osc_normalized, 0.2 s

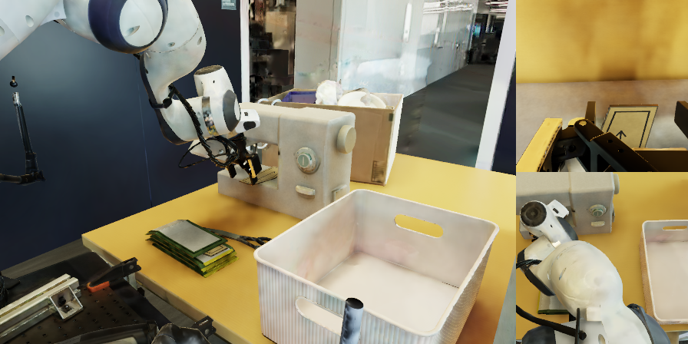R 746 252 98, 38 9 -92, -18 98 2, 75. Camera 73 -566 493, 63 70 -33, 75 -66 0

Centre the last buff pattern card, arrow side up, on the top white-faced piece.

[0.018, 0.003, -0.028, 0.000, 0.000, 0.000, -0.70]
